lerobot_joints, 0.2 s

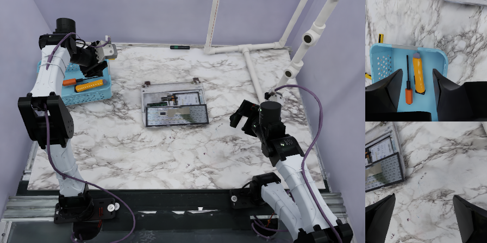R joints 7 37 32 -29 5 28, 242 -267 158, 82 2 -57, -21 -92 -34, 88. L joints 0 118 114 -60 33 75, 490 248 184, 37 -53 -76, -93 -22 -30, 46. Camera -190 24 964, 48 -8 -87, -9 -100 4
{"right_j1.pos": 7.1, "right_j2.pos": 37.1, "right_j3.pos": 32.2, "right_j4.pos": -29.1, "right_j5.pos": 5.1, "right_j6.pos": 27.9, "right_grip.pos": 100, "left_j1.pos": 0.2, "left_j2.pos": 117.8, "left_j3.pos": 114.3, "left_j4.pos": -59.6, "left_j5.pos": 33.1, "left_j6.pos": 74.8, "left_grip.pos": 52}

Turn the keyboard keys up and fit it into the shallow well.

{"right_j1.pos": 7.1, "right_j2.pos": 37.2, "right_j3.pos": 32.2, "right_j4.pos": -29.2, "right_j5.pos": 5.1, "right_j6.pos": 27.9, "right_grip.pos": 100, "left_j1.pos": -4.0, "left_j2.pos": 113.1, "left_j3.pos": 108.4, "left_j4.pos": -54.2, "left_j5.pos": 34.1, "left_j6.pos": 69.4, "left_grip.pos": 52}
